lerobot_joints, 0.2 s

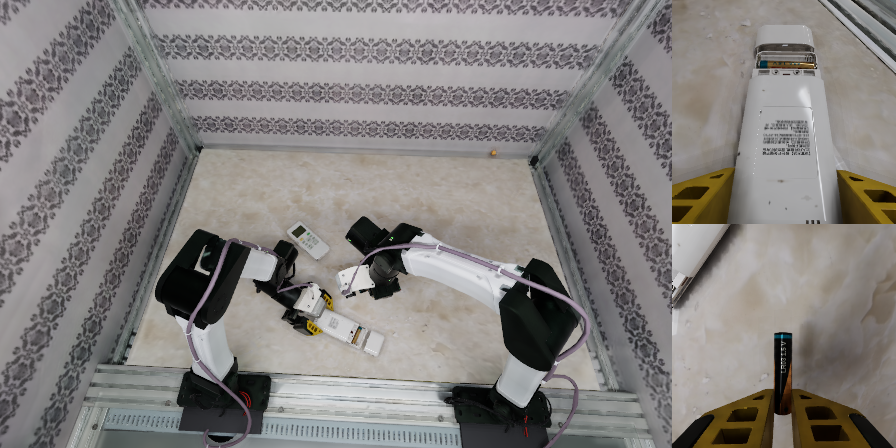R joints 49 106 78 -54 -1 -60, 242 -26 76, 8 10 -99, 94 32 11, 9. L joints -20 107 41 -29 58 97, 173 95 12, -33 -78 -54, -92 39 1, 53. Camera -88 45 872, 53 3 -85, 5 -100 -1
{"right_j1.pos": 49.1, "right_j2.pos": 106.4, "right_j3.pos": 77.9, "right_j4.pos": -54.1, "right_j5.pos": -0.7, "right_j6.pos": -60.1, "right_grip.pos": 10, "left_j1.pos": -19.9, "left_j2.pos": 107.0, "left_j3.pos": 40.7, "left_j4.pos": -29.3, "left_j5.pos": 58.0, "left_j6.pos": 96.9, "left_grip.pos": 57}

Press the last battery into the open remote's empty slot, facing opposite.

{"right_j1.pos": 51.7, "right_j2.pos": 106.7, "right_j3.pos": 80.5, "right_j4.pos": -60.5, "right_j5.pos": -5.4, "right_j6.pos": -73.8, "right_grip.pos": 0, "left_j1.pos": -19.5, "left_j2.pos": 106.7, "left_j3.pos": 40.1, "left_j4.pos": -28.3, "left_j5.pos": 57.0, "left_j6.pos": 95.7, "left_grip.pos": 41}
